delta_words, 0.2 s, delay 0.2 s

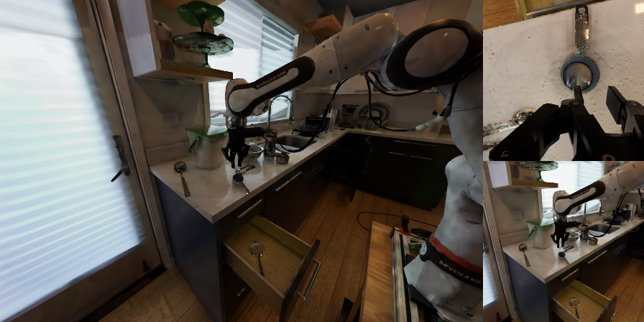R -21 271 640, 0 100 -1, -83 -1 -56, 32. Camera 377, 0 37 93, 100 -1 0

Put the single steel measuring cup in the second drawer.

R right 4 down 25 away 1 cw 1 open 40
